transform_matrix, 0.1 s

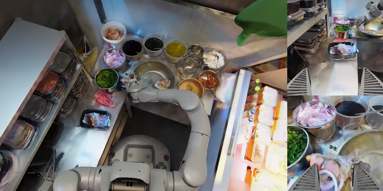R 627 74 128, 58 18 -79, 29 -96 0, 80. L 39 386 278, 82 -7 -57, -9 -100 0, 119. Camera 53 -45 1407, 34 2 -94, 5 -100 0
right matrix: 0.760 0.291 0.582 0.627 0.228 -0.957 0.181 0.074 0.609 -0.005 -0.793 0.128; gripper: 0.080
left matrix: 0.566 -0.090 0.820 0.039 -0.054 -0.996 -0.072 0.386 0.823 -0.004 -0.568 0.278; gripper: 0.119

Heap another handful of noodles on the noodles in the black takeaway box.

right matrix: 0.727 0.390 0.566 0.609 0.306 -0.921 0.241 0.104 0.615 -0.002 -0.788 0.129; gripper: 0.078
left matrix: 0.566 -0.090 0.819 0.039 -0.055 -0.996 -0.072 0.386 0.822 -0.004 -0.569 0.278
